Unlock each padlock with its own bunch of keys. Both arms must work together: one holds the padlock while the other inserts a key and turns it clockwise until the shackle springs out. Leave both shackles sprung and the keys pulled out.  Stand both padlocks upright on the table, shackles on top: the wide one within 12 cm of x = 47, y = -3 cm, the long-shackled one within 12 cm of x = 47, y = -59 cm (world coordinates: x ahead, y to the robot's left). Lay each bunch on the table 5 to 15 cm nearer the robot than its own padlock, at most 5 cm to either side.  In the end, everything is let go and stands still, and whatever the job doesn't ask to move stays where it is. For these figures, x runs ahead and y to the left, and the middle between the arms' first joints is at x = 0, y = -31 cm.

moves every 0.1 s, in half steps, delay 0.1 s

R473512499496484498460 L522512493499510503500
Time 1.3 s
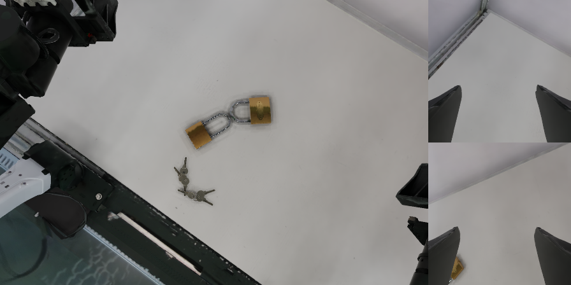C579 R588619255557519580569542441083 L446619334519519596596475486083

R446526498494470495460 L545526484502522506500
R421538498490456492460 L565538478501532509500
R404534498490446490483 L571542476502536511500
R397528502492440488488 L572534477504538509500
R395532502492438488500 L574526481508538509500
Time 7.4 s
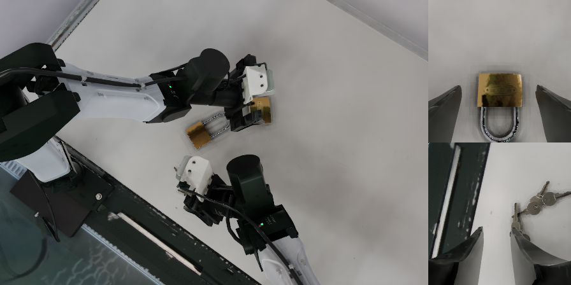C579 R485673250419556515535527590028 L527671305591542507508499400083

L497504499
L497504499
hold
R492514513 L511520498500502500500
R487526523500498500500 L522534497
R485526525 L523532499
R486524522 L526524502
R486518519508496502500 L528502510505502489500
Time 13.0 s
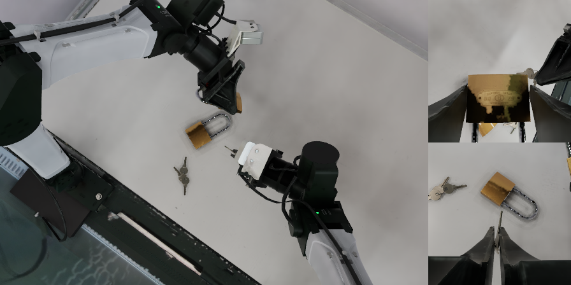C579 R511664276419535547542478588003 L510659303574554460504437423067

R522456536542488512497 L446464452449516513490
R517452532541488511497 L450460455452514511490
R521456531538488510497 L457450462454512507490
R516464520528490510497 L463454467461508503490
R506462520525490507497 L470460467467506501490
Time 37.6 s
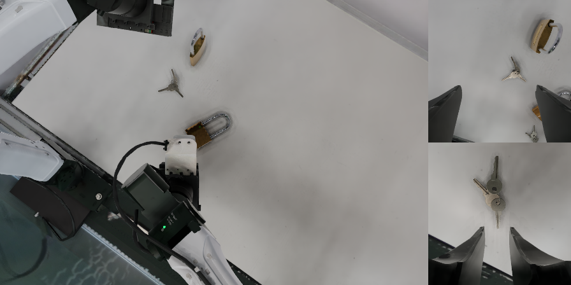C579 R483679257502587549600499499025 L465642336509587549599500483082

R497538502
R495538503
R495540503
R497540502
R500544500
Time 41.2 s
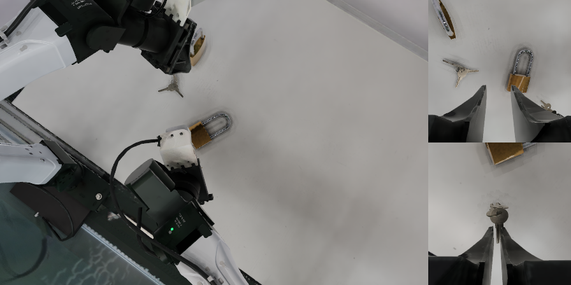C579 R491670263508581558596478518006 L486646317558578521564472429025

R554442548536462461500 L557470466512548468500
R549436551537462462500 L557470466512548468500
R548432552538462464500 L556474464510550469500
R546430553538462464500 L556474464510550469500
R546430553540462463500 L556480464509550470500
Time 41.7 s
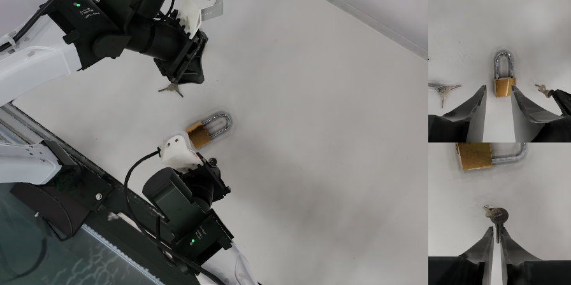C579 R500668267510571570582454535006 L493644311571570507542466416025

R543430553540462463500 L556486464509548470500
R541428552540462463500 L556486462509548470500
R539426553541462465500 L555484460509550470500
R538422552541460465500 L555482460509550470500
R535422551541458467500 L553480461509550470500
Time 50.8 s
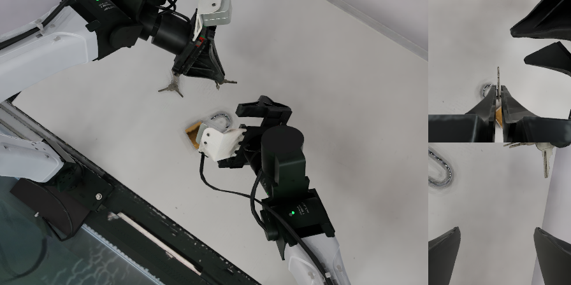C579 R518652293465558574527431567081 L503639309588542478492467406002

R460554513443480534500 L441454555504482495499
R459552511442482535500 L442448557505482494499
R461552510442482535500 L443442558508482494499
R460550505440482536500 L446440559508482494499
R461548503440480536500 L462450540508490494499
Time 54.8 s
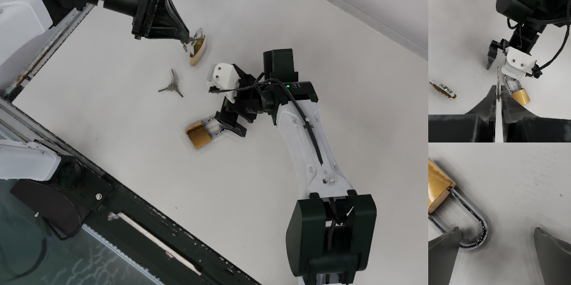C579 R506685305428567517525503597081 L488629324591541495509468405002

R500500500500500500500
R500500500
R495498511
R498502504
R497506499
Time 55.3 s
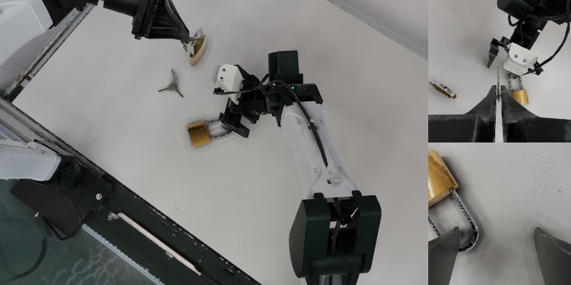C579 R507685305427566517524502597081 L488629324591541495509468406002

R497504502
R498504504
R498502504
R498502504
hold
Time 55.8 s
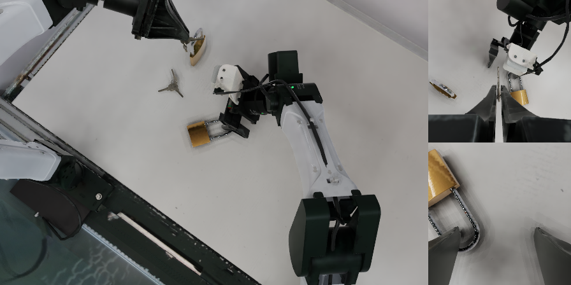C579 R507685305427566516524503597081 L488629324591541495509468406002

hold
hold
hold
hold
R503502486
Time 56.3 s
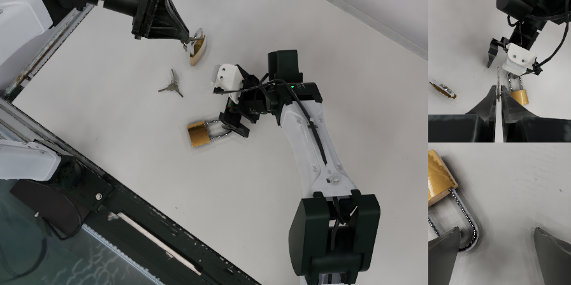C579 R507685305427566517525503597081 L488629324591541495509468406002

R509502474
R516500460
R522498451
R523488448
R523478455
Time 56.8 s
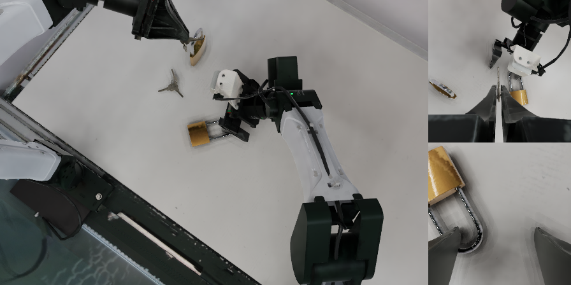C579 R507686302427566518524501597081 L488630324591541495509468406002

R515460468
R510444476499500503500
R493436476501496509500
R474428476507492517500
R452430470511488526500
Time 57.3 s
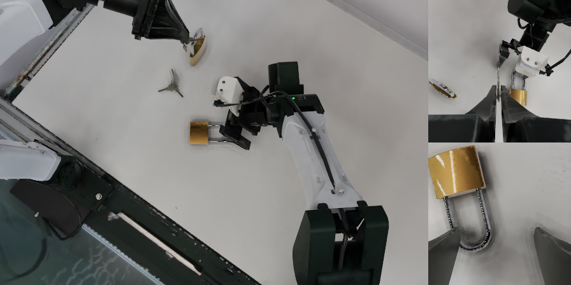C579 R507684297427567514523505597081 L488630324591541495509468406002

R439436464511484534500
R431444463512482535500
R443448476513486530500
R453448481514488527500
R462444487515490526500
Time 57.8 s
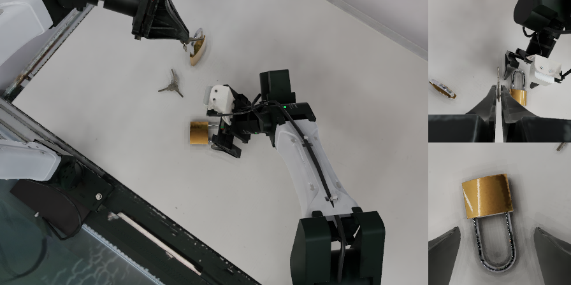C579 R499682291419559509516508598081 L488630324591541495509468406002

R463442489515490526500
R464444486514490524500
R465446488513490523500
R468448485512492521500
R472448488512492521500
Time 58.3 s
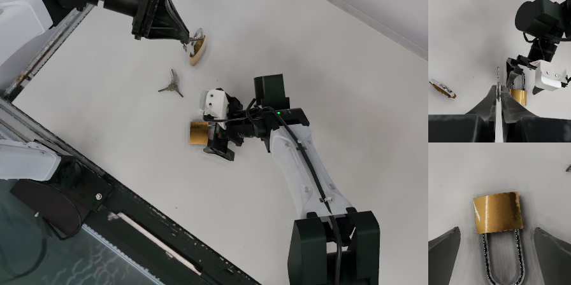C579 R495682289415552507512507599081 L488630324591541495509468406002

R474448486512492521500
R475448488512492518500
R482450491511494517500
R484450491510496515500
R488450493512496514500
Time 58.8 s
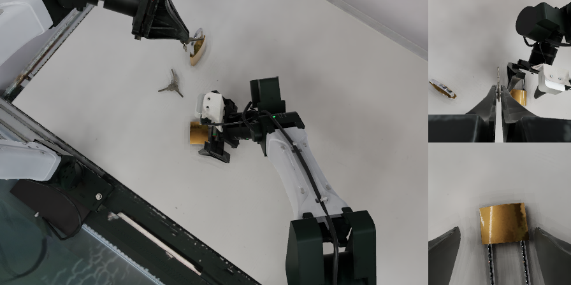C579 R492681288413548505510507599081 L488630324591541495509468406002

R491450494511496512500
R491450494511496512500
R491452494511496512500
R492454496510496510500
R494468499507498507500
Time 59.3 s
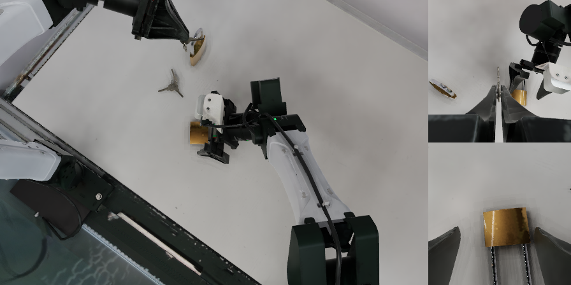C579 R491678288411545506509505599081 L488630324591541495509468406002

R497488499
R501506497
R503512498
R502510499
R503508501
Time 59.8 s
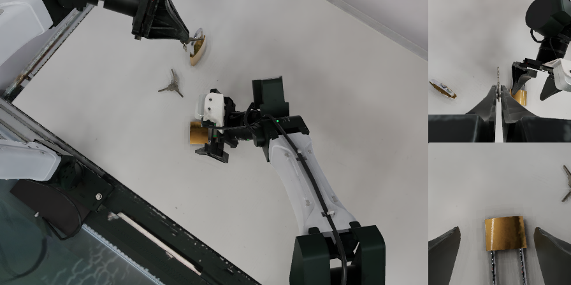C579 R490674288410542506508502600081 L488630324591541495509468406002

R503508501
R503508501
R503508501
R503508501
R503508501
R503508501
R502508499
R502508499
R502508499
R503506501
R503506501
R503506501
R501506502
R501506502
R501504502
R501502502
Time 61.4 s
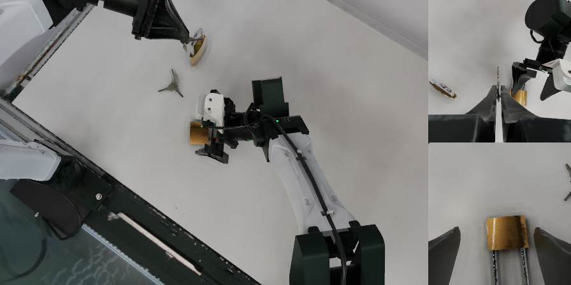C579 R490674287410542506508503600081 L488630324591541495509468406002

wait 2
R493506507502494499500
R483512511500488500500
R480522514500486500500
R478526507503484501500
R479516495503486501500
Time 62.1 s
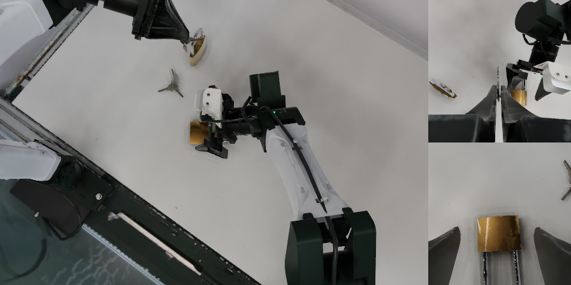C579 R489678290410544503506505600081 L488630324591541495509468406002

R484512494504490502500
R487506495505492504500
R490508500508494504500
R490510500508494504500
R490512500508494504500
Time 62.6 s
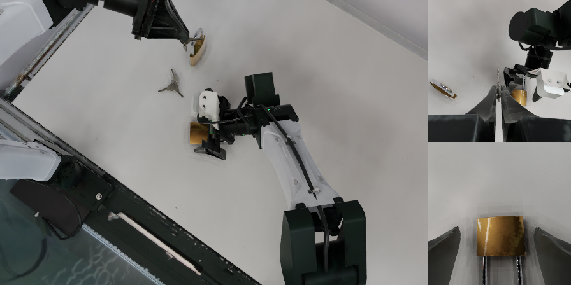C579 R488682289410544500503506600081 L488630324591541495509468406002

R489514498505494504500
R491518497505494504500
R489514495505494504500
R491506497505496504500
R491500497505496504500
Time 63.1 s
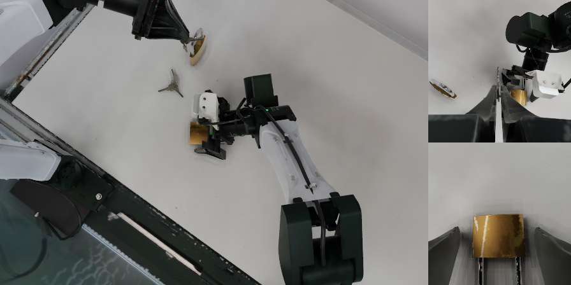C579 R488685290410544500503505600081 L488630324591541495509468406002

R489500495505496504500
R490500492503496505500
R490502492502496503500
R492498491502496503500
R493498493
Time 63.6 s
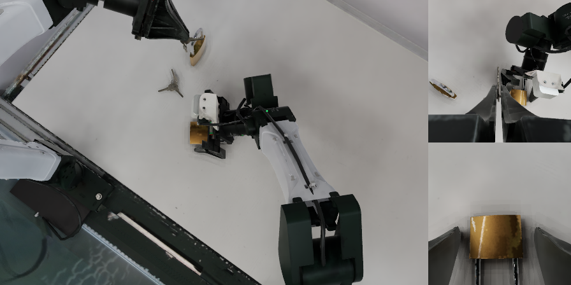C579 R488685290410544501502503600081 L488630324591541495509468406002

R494498492
R495498493
R497498495
R499498496
R499498496
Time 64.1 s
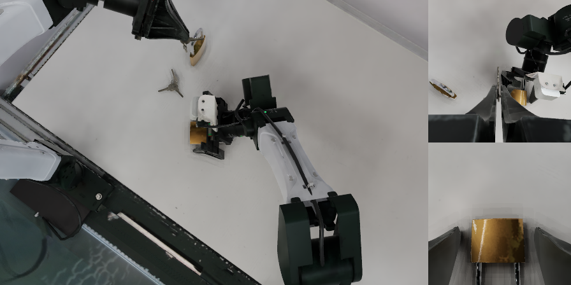C579 R487685290410543500501502600081 L488630324591541495509468406002

hold
hold
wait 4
R503498501500500500460 L506502491507508495500
R503498501500500500460 L510506483514516493500
R501498502500500500460 L514508474522524490500
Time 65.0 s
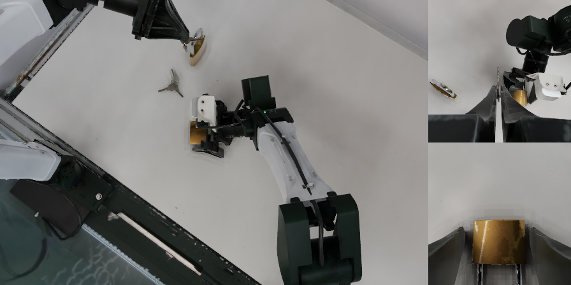C579 R487685289409542499500503600063 L488630325591541495509469405002

R502498503500500500460 L518504466528532488500
R502472503502500499460 L522496461530536484500
R501444504502502499460 L525492459534540482500
R508424504497504502490 L524492457534540482500
R512404507495508503490 L523492455534540482500
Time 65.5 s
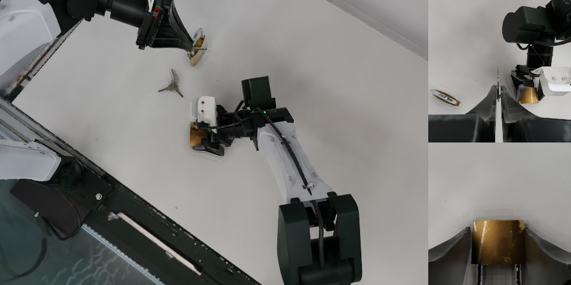C579 R487685287410543498500506600056 L489634321591539488495481402001

R523394516490518510490 L523494455532540480500
R530384523489524515490 L522494454532540480500
R539386524482532520490 L520496455532540480500
R547396519475534524490 L520494455531542481500
R545406513470536528490 L519498453529542482500
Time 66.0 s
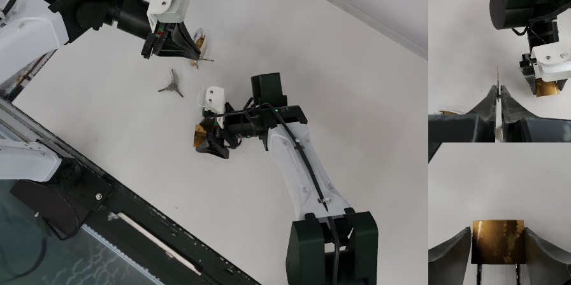C579 R491675286409542501511521597056 L493635316590536477476500403001

R541408511472534529490 L519502450528542484500
R538406510473534531490 L519502450526540485500
R538398513474534530490 L517498450525540483500
R538394517477534530490 L517496450525540483500
R540394516477534530490 L516496453525540483500
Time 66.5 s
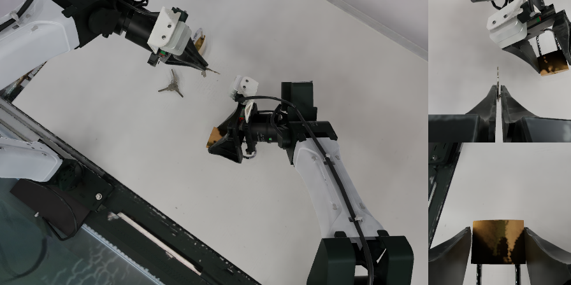C579 R500668284407535514530548582056 L496637311587536466458519411001

R542398515477532530490 L518494452525540483500
R543400514476532529490 L519490453526540482500
R543402514478532527490 L519488453525540480500
R544402511478532527490 L519486453524540481500
R544402508476532526490 L519486453522536483500
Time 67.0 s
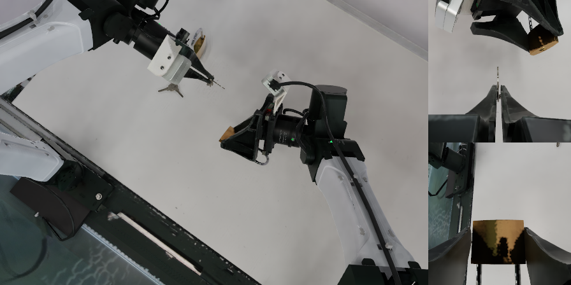C579 R508660283408529528540571559056 L498640305581538455443535426001

R544404511478530525490 L517486454519534485500
R533416513489522520490 L512484460513526487500
R530424511492520517490 L512484465508520490500
R526434509495516513490 L513484469503514491500
R527436508496516512490 L513482469502512492500
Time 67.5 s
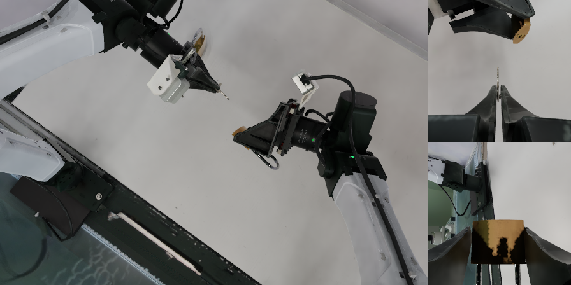C579 R513652283411525538539585535056 L501641301576539448435546439001

R530436511501516509490 L512484472500510493500
R525442512505512507490 L507484475501508494500
R518450512511508502490 L509486474499508496500
R513456513514506500490 L510486472498506497500
R512458514516504499490 L510488469498506497500
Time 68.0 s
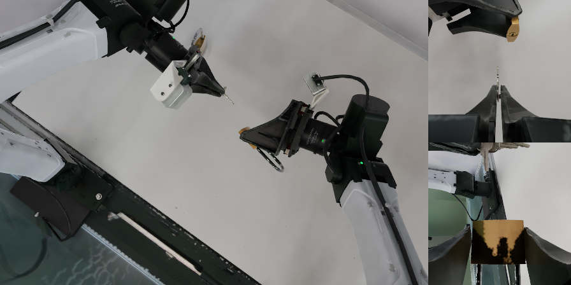C579 R516648283412525542537590524056 L503641299575539447434549443001

R512460514518504498490 L510488469
R512460514519504499490 L504488473
R512462514518504498490 L501484480
R509472513516502499490 L498484482
R505486507509500499490 L496484483
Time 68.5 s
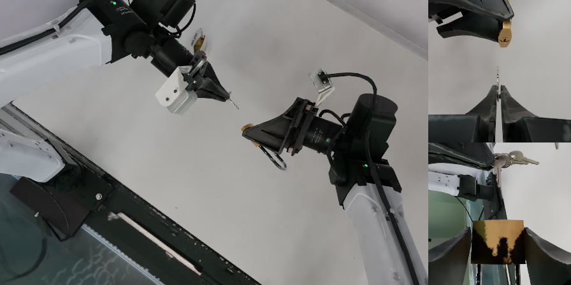C579 R517644284413523544537588528056 L505641297575538445434549444001

R501498504 L495486482
L495486482
L494488485
L495492489
L495500493
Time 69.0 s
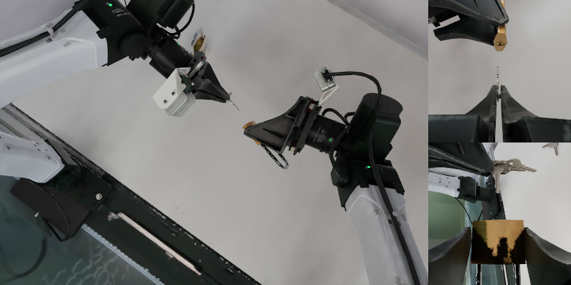C579 R518643284414522545538587530056 L505639295575537446434551444001

L497504495
L498502497
hold
hold
hold
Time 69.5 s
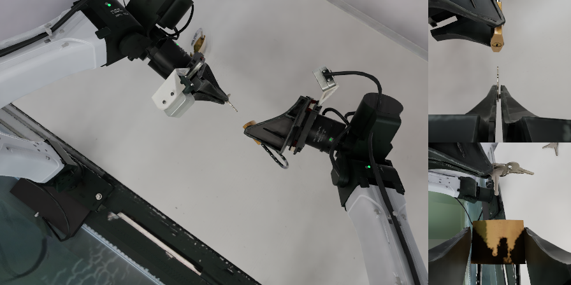C579 R518643284414522545538587531056 L504639295574538445434549444001

R500504500
R500506500
R499506498
R499508498
R499508498
R499508498
R500506500
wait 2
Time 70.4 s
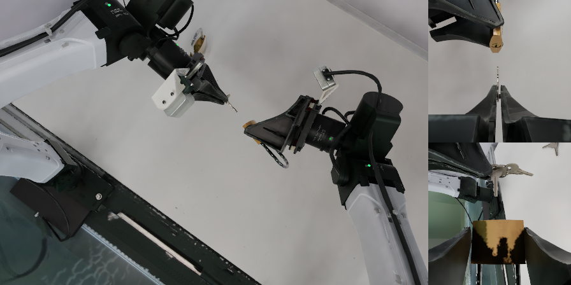C579 R518643284413522545538588530056 L504639294574538445433549444001

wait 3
L511504495
L517506489
L518508488
L517510489
L512514492
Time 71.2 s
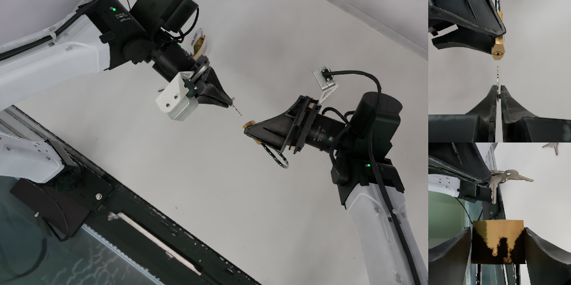C579 R518643284413522545538588530056 L506639293574536443433550445001

L510512493
L510512493
L510510493504496502500
L508508494504496502500
L507508495505494504500
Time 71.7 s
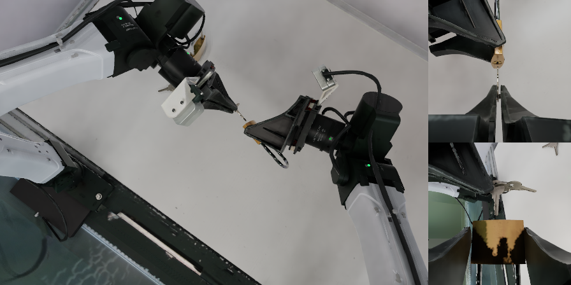C579 R518643284413522545538588530056 L509639290573535442433549444001

L503508501507494503500
L501508504507494503500
L499506506507494503500
L499506506507494503500
L499506506507494503500
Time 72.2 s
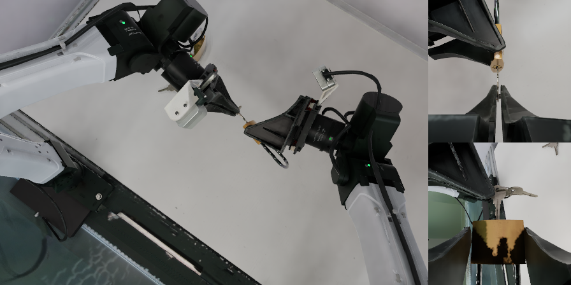C579 R518643284413522545537588530056 L510640289573535442433548444001

L499506506507494503500
L499504506506496501500
L498500504506496501500
L498496504
L498496501
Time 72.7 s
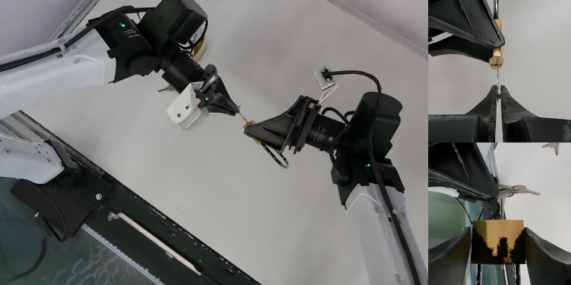C579 R518643284413522545537588530056 L510641290574537444433549444001

hold
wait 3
L504500495
L508500490
L508500490
L509500492
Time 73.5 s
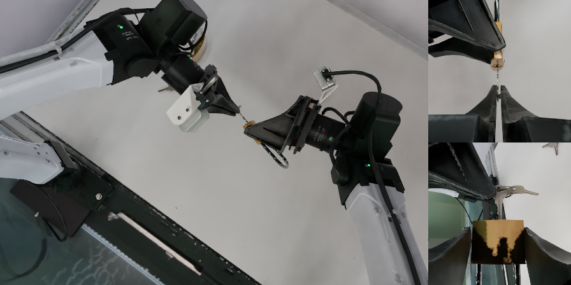C579 R518643284413522545537588530056 L510640289574538445433550444001

L509500489
L509500489
L509498489
L509498489
L504498492
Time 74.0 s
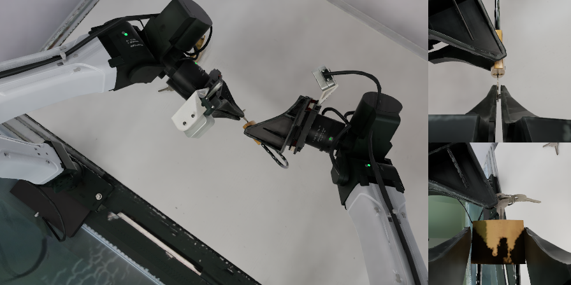C579 R518643284413522545537588530056 L512640287574538445433550445001

L502498496
hold
hold
hold
L499500498509500489500
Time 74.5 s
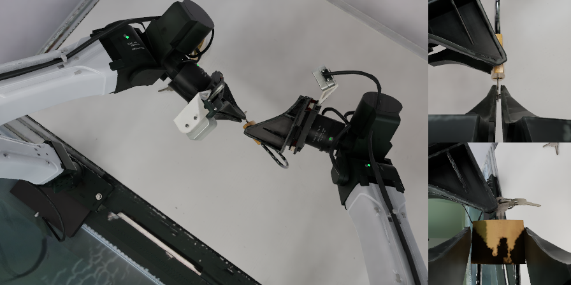C579 R518643284413522545537588530056 L513640286574538445433549444001

L496502498520500476500
L496502498528500466500
L498502497533500463500
L499504496533502463500
L502504496534504462500
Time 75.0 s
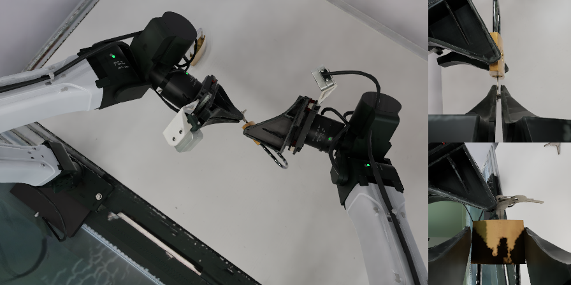C579 R517643284413521544537588531056 L511641286581532450443566451002

L502506496534504462500
L502506496535504459500
L502506496537504458500
L503506498538502460500
L505504497527502472500
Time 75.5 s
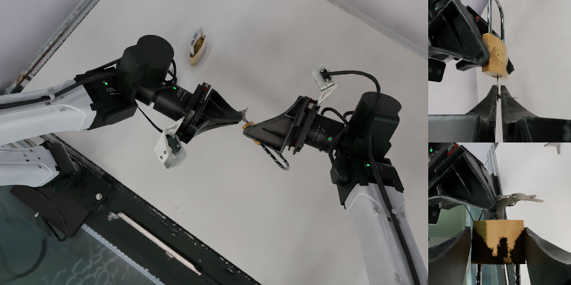C579 R517643284413521544537588530056 L511642285587521456462586467001

L506502498518502483500
L507498500499504503500
L507496500487504516500
L507496500476504529500
L507494500470504538500
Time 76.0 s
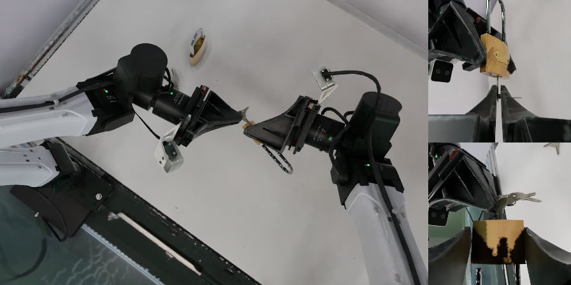C579 R518643284413521544537588531056 L511642286588520457466589471002

L506496498465504541500
R496502498 L503496498462504543500
R498504497 L503498498461504542500
R497504495 L503500498459504543500
R497504495 L502500496458506541500
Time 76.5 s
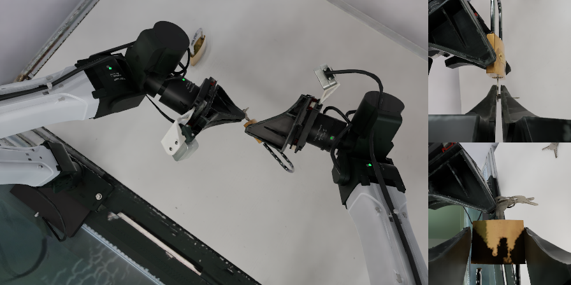C579 R518643285413521545538587532056 L512640286582532453447572456002

R497504495 L501500494458506541500
R495502493 L494500499467504530500
R495502493 L486500505476504519500
R497502495 L479502512485502510500
R498502494 L476502514487504506500
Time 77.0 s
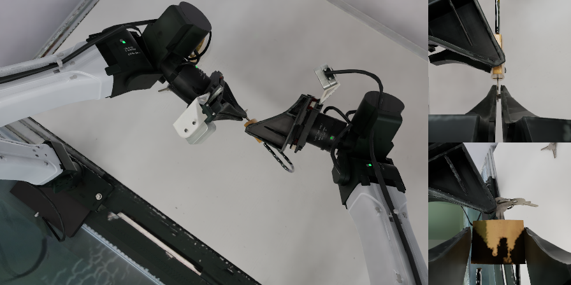C579 R518643285414522546538587531056 L513640287576539448436554446002

R499502496 L475502517491506504500
L475500520491508501500
L482500512491508501500
L492496506494508499500
L500494500495508496500
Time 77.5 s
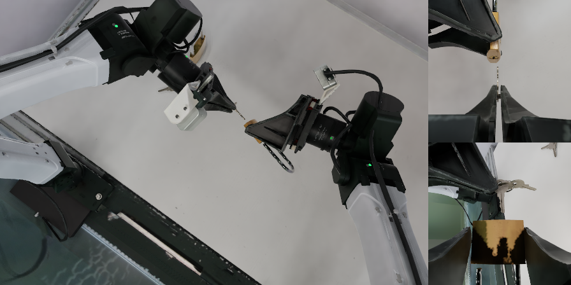C579 R518643285414522545538587531056 L508641291575540447434549443001

L504490499497506495500
R517506496488510503490 L506490501497506495500
R534512493476520507490 L506490501497506495500
R548516492466530511490 L504490502497504495500
R560514495464536510490 L501494502
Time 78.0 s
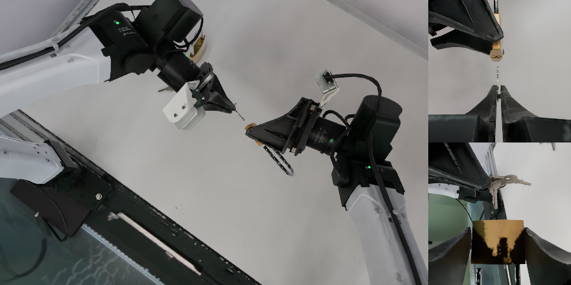C579 R520646283415523547537590523056 L508641291574539445433549444001

R561506497464538510490
R558498499465538509490
R558498497464538510490
R559502494461538510490
R559506494459538511490 L493502512
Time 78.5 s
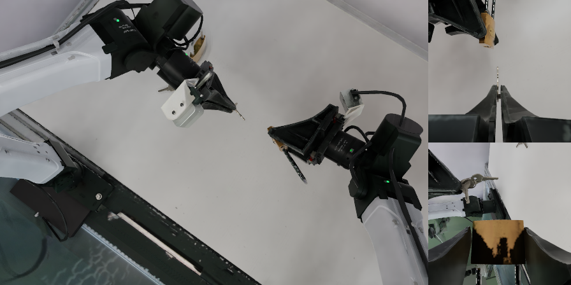C579 R531650282424530558532594493056 L508640291574537444433549444001

R558510492457538512490 L486502522
R556512490457538512490 L495506518498492504500
R556512490457538512490 L508512504495488506500
R558510489456538511490 L536520478490480510500
R557510488456538511490 L557528463487472513500
